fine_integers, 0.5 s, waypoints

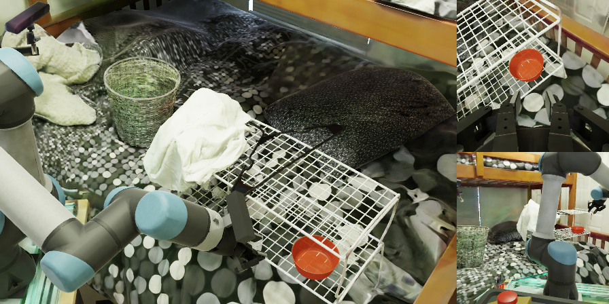R 666 -131 399, 60 33 -73, 23 -94 -24, 32. Camera 614 -713 1168, -1 75 -66, 100 1 0
66570,-13103,39863,-26580,-1917,-9615,3241

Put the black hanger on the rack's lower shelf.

68157,2357,42347,-27781,-8645,-6022,3199
